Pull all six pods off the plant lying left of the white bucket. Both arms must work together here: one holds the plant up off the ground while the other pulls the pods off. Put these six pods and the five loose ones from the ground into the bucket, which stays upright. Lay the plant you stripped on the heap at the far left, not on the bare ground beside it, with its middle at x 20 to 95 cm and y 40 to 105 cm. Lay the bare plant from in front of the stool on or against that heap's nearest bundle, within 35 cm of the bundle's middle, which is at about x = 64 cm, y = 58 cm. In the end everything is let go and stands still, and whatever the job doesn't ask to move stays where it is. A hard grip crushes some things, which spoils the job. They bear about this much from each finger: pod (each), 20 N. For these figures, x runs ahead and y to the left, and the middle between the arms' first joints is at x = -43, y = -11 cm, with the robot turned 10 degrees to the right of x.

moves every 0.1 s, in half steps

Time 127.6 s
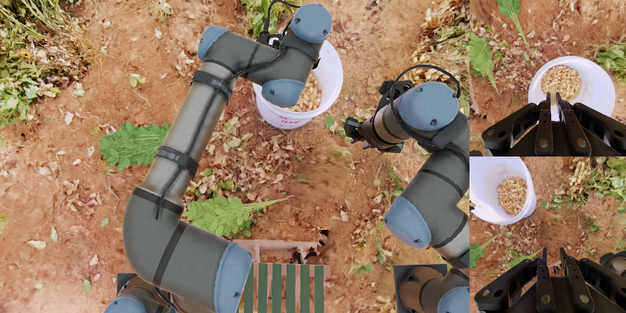C582 R580717289500600500590500456026 L541741340497600501519500598012

L600526615499500491500
L581578589
L561614570
L531650534
L515654518
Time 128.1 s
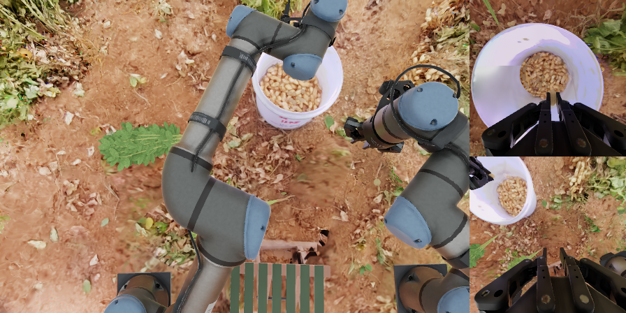C582 R580717289500600500590500456026 L555762358500600500519500598012

L503660499
L503662499
L501654498
L501644498
L501608498
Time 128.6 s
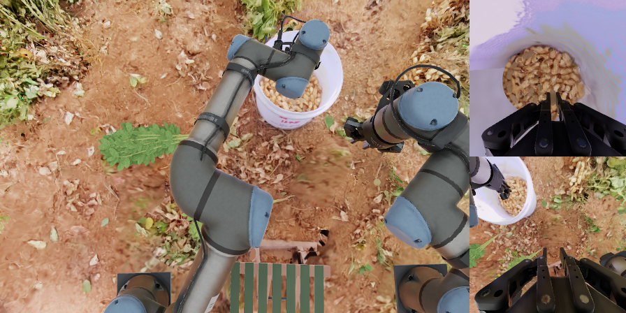C582 R580717289500600500590500456026 L556796358500600500519499598012

L501584498
L501542498
L496530492
L499506497
L498504499
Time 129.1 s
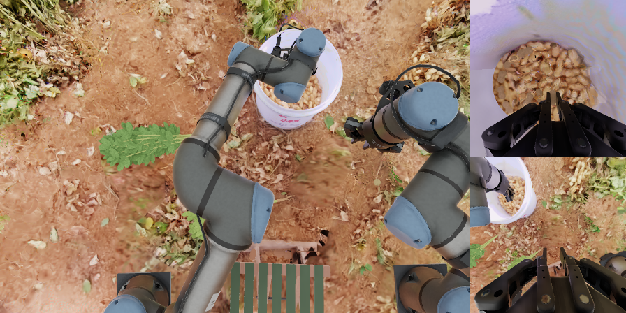C582 R580717289500600500590500456026 L556803357500600500519500598012

hold
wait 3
L498500499500500500514
L498496499500500500514
L498470499500500500513
L499444502
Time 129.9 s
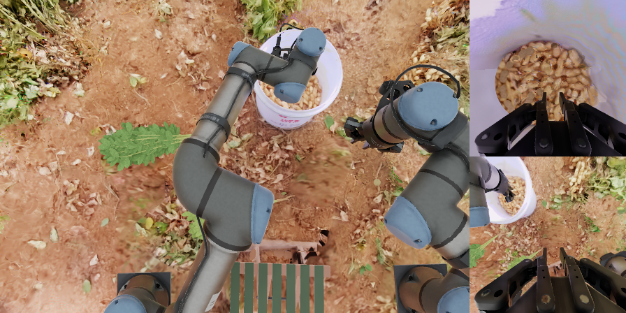C582 R580717289500600500590500456026 L556801357500600500519500598026

L499400504
L499374504
L499352502
L499346502
L496342501
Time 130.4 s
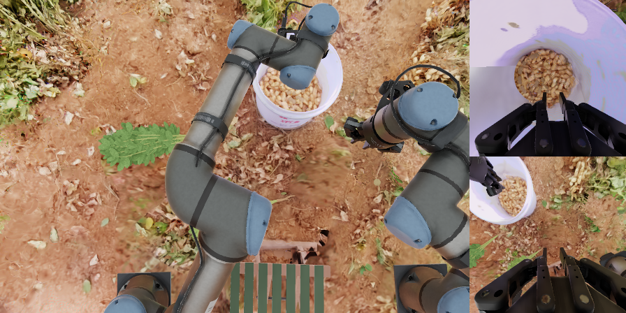C582 R580717289500600500590500456026 L556771357500600500519500598026

L494342498
L467356480502498501512
L443368461504496501512
L406412434509490505511
L390450422512484508500
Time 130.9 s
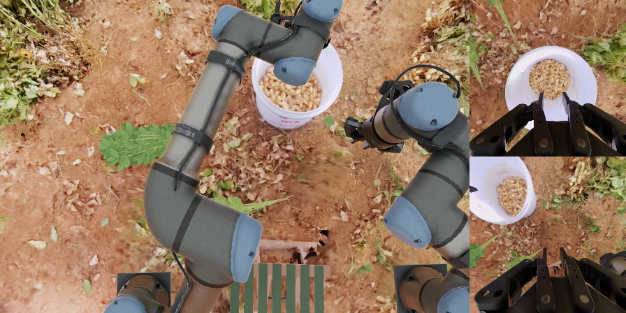C582 R580717289500600500590500456026 L544743349498600503515497599038

L374490412514482509500
L374500412513482506500
L374514412513484506500
L374518412512484508500
L376536417514484509500
